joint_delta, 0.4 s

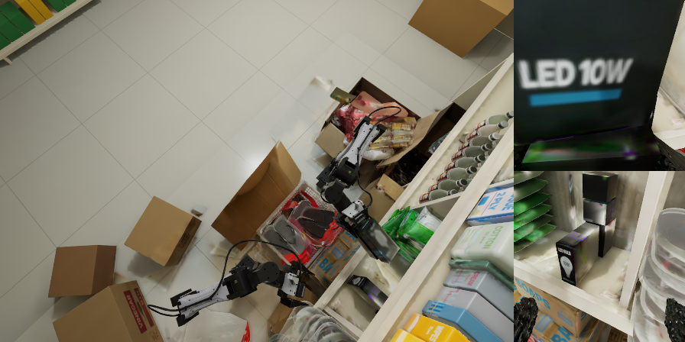R joints 67 43 61 -34 40 8, 194 -194 702, 88 42 -22, 44 -90 4, 93. L joints -81 75 76 -27 -69 -19, 208 83 712, 97 -18 -15, -19 -98 -8, 60. Camera -10 -227 1640, -21 22 -95, 73 69 0

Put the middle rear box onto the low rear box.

R503493507545495484501 L514695641551459458495
